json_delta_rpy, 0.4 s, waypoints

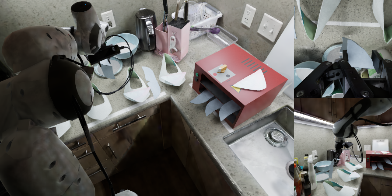R 704 164 224, 24 8 -97, -49 87 -5, 44. Camera -11 -174 862, 60 13 -79, 8 -99 -10

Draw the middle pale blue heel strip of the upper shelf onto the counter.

{"arm": {"position": {"x": -39.0, "y": -16.6, "z": -54.7}, "rotation": {"roll": 0.2, "pitch": 2.8, "yaw": -0.4}, "grip": 0.06}}
